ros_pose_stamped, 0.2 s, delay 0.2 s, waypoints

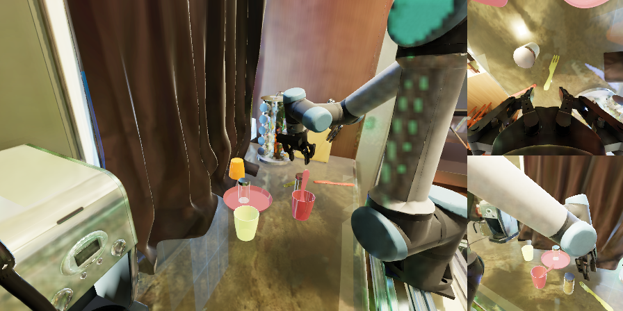R 383 -275 125, -10 -32 -94, 98 -21 -3, 56. Camera 213 622 504, 44 -81 -39, -88 -48 1
pose: {position: {x: 0.3829, y: -0.2750, z: 0.1245}, orientation: {x: 0.765, y: 0.621, z: -0.142, w: 0.094}}
gripper: {position: 0.0557}

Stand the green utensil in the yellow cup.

pose: {position: {x: 0.3627, y: -0.3577, z: 0.0796}, orientation: {x: 0.857, y: 0.515, z: -0.008, w: 0.003}}
